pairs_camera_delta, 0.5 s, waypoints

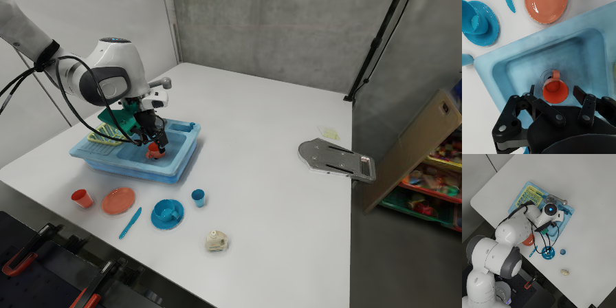R -276 -23 698, -1 73 69, -84 -38 39, 84. Camera 563, 1 -71 -71

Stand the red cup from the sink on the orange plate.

position x=+1 y=+4 z=+17 rotation rx=+1.6 ry=+0.4 rz=+0.1 grip=-4
